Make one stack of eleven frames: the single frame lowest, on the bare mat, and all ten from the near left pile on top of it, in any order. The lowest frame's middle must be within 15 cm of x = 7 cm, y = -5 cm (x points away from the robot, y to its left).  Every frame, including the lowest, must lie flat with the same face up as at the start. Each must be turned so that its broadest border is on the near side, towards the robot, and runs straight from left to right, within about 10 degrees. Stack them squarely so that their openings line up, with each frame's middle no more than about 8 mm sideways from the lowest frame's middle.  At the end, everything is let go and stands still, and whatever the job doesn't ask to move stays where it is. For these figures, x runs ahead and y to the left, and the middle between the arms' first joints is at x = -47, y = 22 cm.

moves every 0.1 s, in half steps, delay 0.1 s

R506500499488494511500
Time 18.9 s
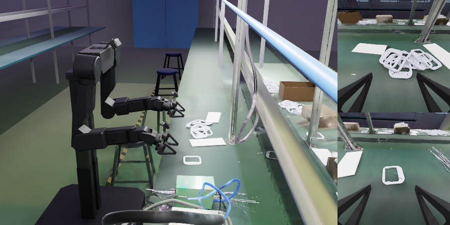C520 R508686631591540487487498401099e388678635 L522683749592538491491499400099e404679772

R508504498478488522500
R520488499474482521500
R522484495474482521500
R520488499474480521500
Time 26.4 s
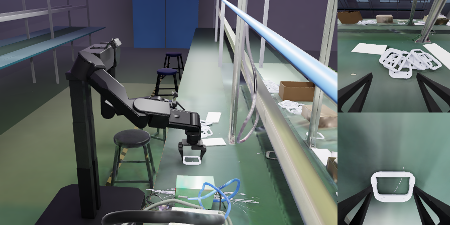C520 R525700629499600500600501498087e466622602 L522683749592538491491499400099e404679772

R507466500501530496500
R510478499501562496500e472516474
R496500499501580498500e460532474
R479516498499590504500
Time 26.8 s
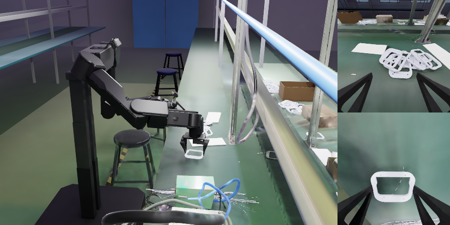C520 R529693629502600500593498464087e463623599 L522683749592538491491499400099e404679772

R482510510503592502500
R495494518504592498500
R498490521505592496500e480528501
R497494522505592496500e492522509
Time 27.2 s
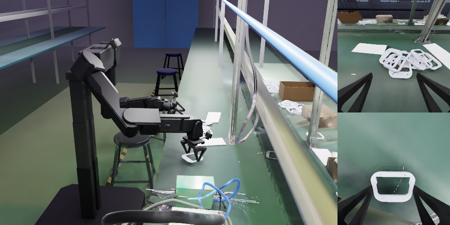C520 R527695626500600499542499409087e455632597 L522683749592538491491499400099e404679772

R498496521501558498500
R500502526503530499500
R503504521501526498500
R504504512498526499500e513492509
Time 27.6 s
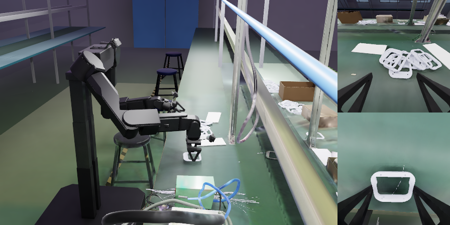C520 R527695627500600500498500400087e455635599 L522683749592538491491499400099e404679772

R500510512500514500500e515484503
R498512506
R505504503
R504504501
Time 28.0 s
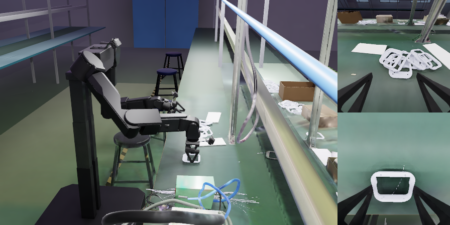C520 R526698629500600499490499401087e457634600 L522683749592538491491499400099e404679772

R504506501e512480496
R503508502e514476497
R503500492
R503496488
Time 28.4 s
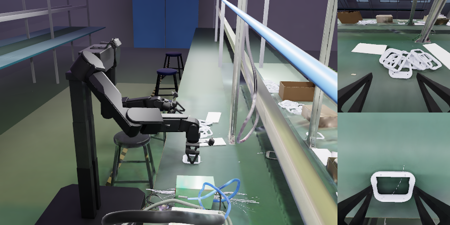C520 R527700631500600500491500400087e458632601 L522683749592538491491499400099e404679772

R502496489500502500514
R503496495500502500513e505486496
R503494495498502499509e505486496
R504492491
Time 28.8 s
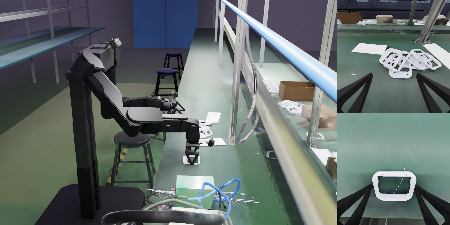C520 R527701631500600501490501401098e459631600 L522683749592538491491499400099e404679772

R502496497
hold
hold
hold
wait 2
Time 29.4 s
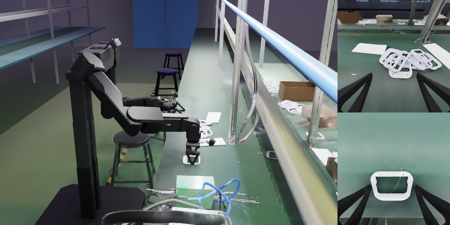C520 R527700630500600500489500401098e459630600 L522683749592538491491499400099e404679772

R500494500 L508500491505502515500
R501490498 L517500482511504531500
R504482501 L535480473510506528500
R503476502 L541470470510508525500
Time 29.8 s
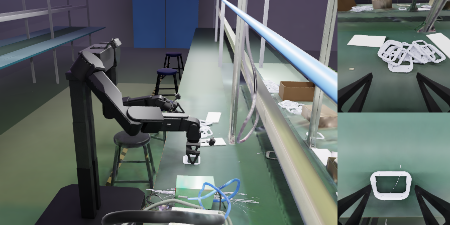C520 R527699629500600499489499401098e459629599 L522687748583555492489502401099e409679771

R502470504e510466488 L534482474510508528500
R501464503e510458485 L530490477511508531500
R502468497498480499500 L530498479511508534500
R501478506501468498500 L533496479512510532500
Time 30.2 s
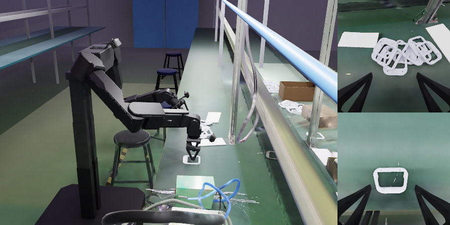C520 R528693629501600499491499400098e461624597 L527684742567574492484504401099e425678770

R495488504502466501500 L533498479510510533500
R495486504502464501500e506464487 L530502479510510533500
R498482499500466500500e508458488 L530504479508510534500
R502478494496464499500 L528506475507510536500
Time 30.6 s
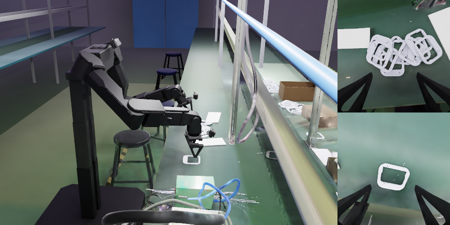C520 R527690630500600501517501401098e461619595 L531684739546589494476506403099e443672771

R497484501500466500500 L531506475506510535500
R497490501500470500500 L530512524530514531500e648338631
R498494496500482500500 L527510535525506521500
R501492496500486500500e508472498 L516510501512504518500
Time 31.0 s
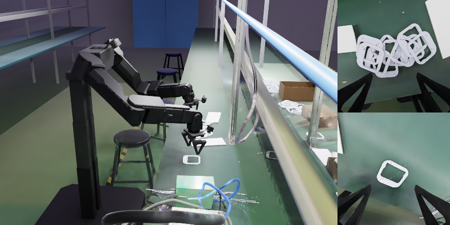C520 R527687630500600501539501408098e462614593 L536683734524597493468501405099e467651788

R499494497499484502500e510470499 L504518483506506520500e548446496
R500490493497484501500 L513510494508506517500
R501494496500486500500 L525492509508502513500
R497500493499492502500 L516500513505500511500e534452503
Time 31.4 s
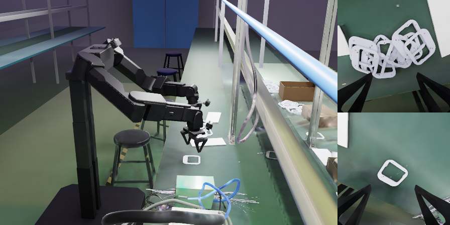C520 R527685631501600501551500414098e463609593 L537685730510599494464498407099e475641788

R500496493499484502500 L512504515506500502500
R500490493500472500500e507470500 L507502519506498499500
R503490488498484499500e507472500 L505502515e509478511
R503494485 L502502511e509478508
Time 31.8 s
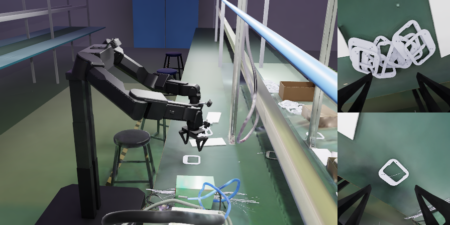C520 R527684631501600501563500422098e464607593 L538685730507600495463498407099e479636788

R499504494 L506496516
R498506499 L506496509
R498506499
R497506501
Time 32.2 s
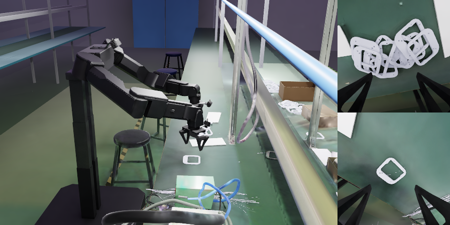C520 R527683629501600500563499423098e464605593 L538685731508600497463500407099e480634789

R497504501
hold
hold
hold
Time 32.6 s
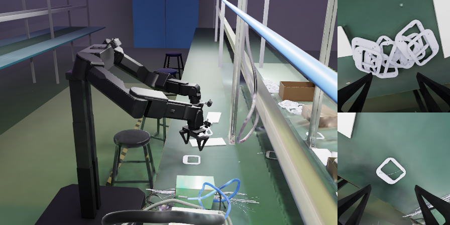C520 R527683629501600500563500422098e464605593 L538685732508600497463500407099e480633789

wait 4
L503496485505514503500
L505494467509528504500
L509492453511532502500
L505496438509534504500e542452454
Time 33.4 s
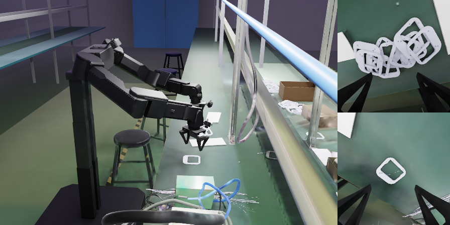C520 R527683629501600500563500422098e464605593 L539684730506600501453504412099e483630787

L502504442510536507500e544446452
L511500457515536503500
L509506453511532505500
L499512447510534507500
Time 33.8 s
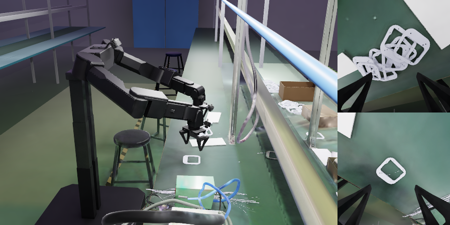C520 R527683629501600500563500422098e464605593 L541684722504600507432508427099e490622779

L500510445509534508500e531458432
L505506448509534508500e531448427
L516504461515534503500
L510512456512532508500
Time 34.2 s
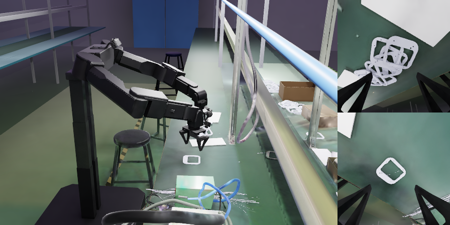C520 R527683629501600500563500422098e464605593 L541686713500599513415507447099e495615767

L500526457511532509500
L502524461509526508500e509480417
L505514474507516504500e507476435
L510510492508508498500
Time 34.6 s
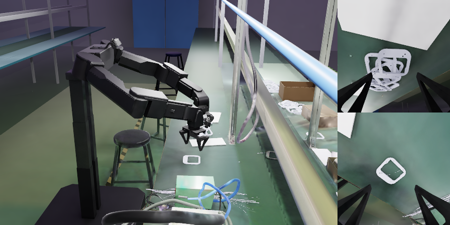C520 R527683629501600500563500422098e464605593 L542690706497598518406503467099e497612754

L502516497
L494522494
L489522488
L487516484
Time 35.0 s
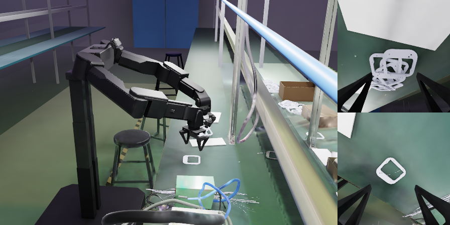C520 R527683629501600500563500422098e464605593 L544691708499598520406505467099e498610750

L486522486e499498480
L484528487e498498477
L488522492
L494506487
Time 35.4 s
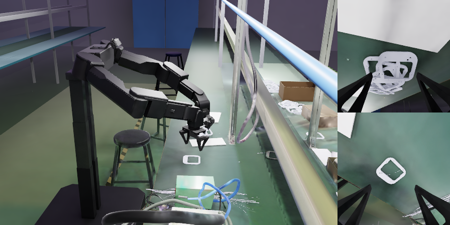C520 R527683629501600500563500422098e464605593 L543695708497598520405504468099e497610749

L494504484
L494502484
L492504483
L492502483
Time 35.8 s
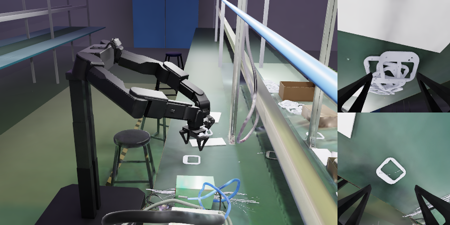C520 R527683629501600500563500422098e464605593 L543695708498598520406504467099e497610748

L492502483
L493504486
L494504494
L496504499
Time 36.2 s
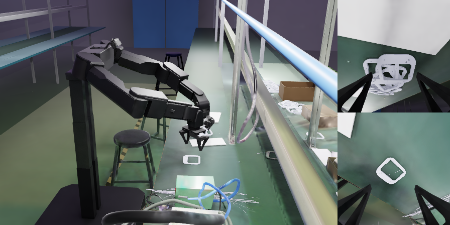C520 R527683629501600500563500422098e464605593 L543695706498598520405504469099e497610747

L497504501
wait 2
L497506501
L494512501
L492516502498500503500
L489518502
L492522504
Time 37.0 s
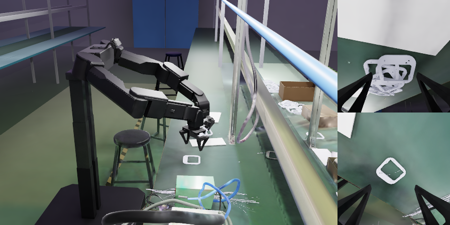C520 R527683629501600500563500422098e464605593 L543695706499598520405505470099e497610747

L494524506e499504487
L494520506
L498508503
L501502498
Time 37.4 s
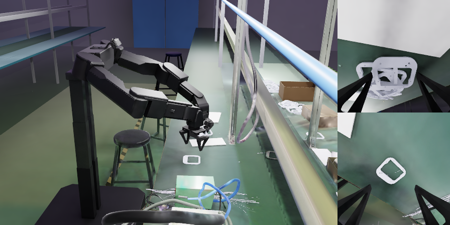C520 R527683629501600500563500422098e464605593 L541699707497598520405503469099e497611746

hold
hold
hold
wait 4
L498500499500500500481
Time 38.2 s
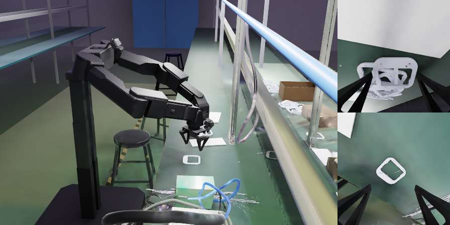C520 R527683629501600500563500422098e464605593 L542699707497598519405503469099e497611746

L498500499500502500481
L498500499500502500492
L498500499500500500494
L498500499500500500494
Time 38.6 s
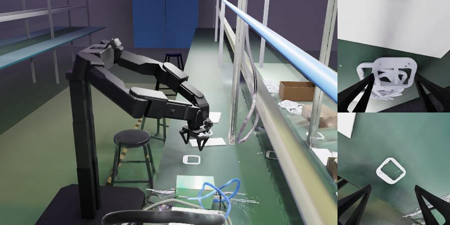C520 R527683629501600500563500422098e464605593 L542699707497598520405504469087e497611746

L498500499500500500494
L498500499500500500504
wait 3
L499492497
L501482496
L502456497
L504432498
L513440502495532504500
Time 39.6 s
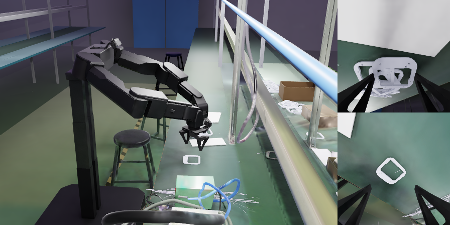C520 R527683629501600500563500422098e464605593 L539697706496597522405503470087e497610746

L518464502493562510500
L519488508500576512500
L519492508500586514500
L526482505500586514500
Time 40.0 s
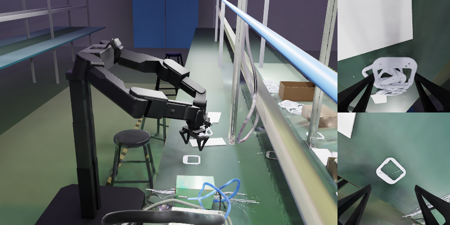C520 R527683629501600500563500422098e464605593 L538693706496598519403491524087e498605741

L529472503500584512500
L503464495499564509500
L471466493499548504500
L451484487493540507500e520470571
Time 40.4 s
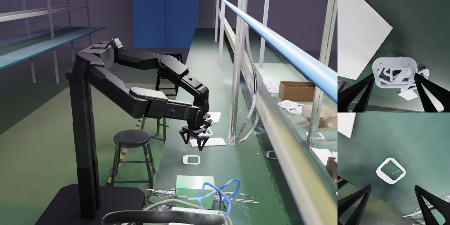C520 R527683629501600500563500422098e464605593 L540690705499598519430486570087e496597727

L450490496492536509500e518484571
L443494477485532512500
L444492475490538508500
L453484476489538505500
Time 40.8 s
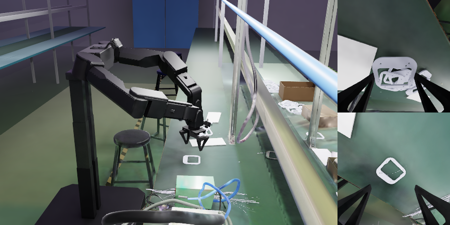C520 R527683629501600500563500422098e464605593 L530690703498599514451487586087e498593737

L461486491492538502500
L458494501494536501500e505496539
L455498499496536502500e505504537
L446502484488532507500
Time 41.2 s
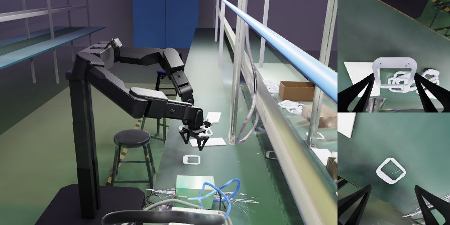C520 R527683629501600500563500422098e464605593 L523688700502599511478490597087e499590741

L441510480491536506500
L447514489494534506500
L464516500496530502500e502514518
L475512505497522501500e502520523
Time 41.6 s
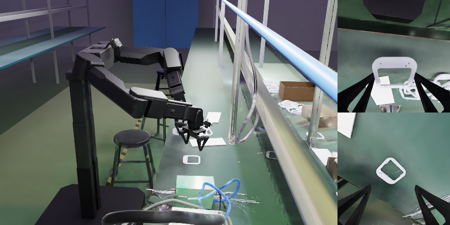C520 R527683629501600500563500422098e464605593 L514690695502600504504496600087e499590744

L479518503497504505500
L486522500
L498518496
L503516499e498530513
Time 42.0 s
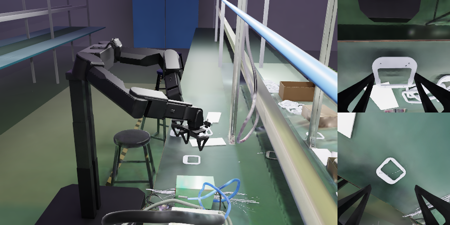C520 R527683629501600500563500422098e464605593 L510694696501600504510496599087e499593745

L506510499e500528514
L498512496495494504500
L507510504497494501500
L510510507499494502500
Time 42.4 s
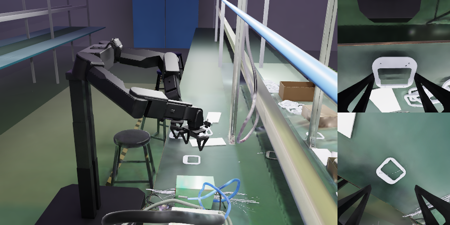C520 R527683629501600500563500422098e464605593 L509696695501600503512497599087e499597746

L510508507
L513504506e500512512
L511502505e500512512
L503504502497494501500
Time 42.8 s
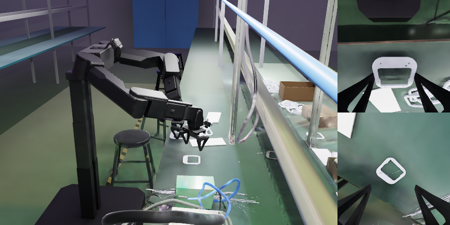C520 R527683629501600500563500422098e464605593 L510697696501600504512496599087e499598746

L508502506498494499500
L508500506
L507500504
hold
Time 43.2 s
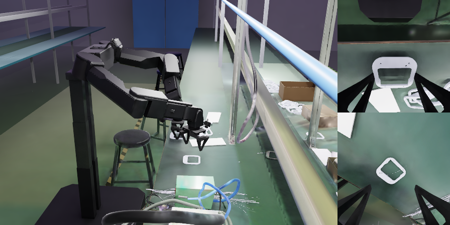C520 R527683629501600500563500422098e464605593 L510697696501600503511497599087e499599747

hold
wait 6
L500506500
L502510501
L500508500
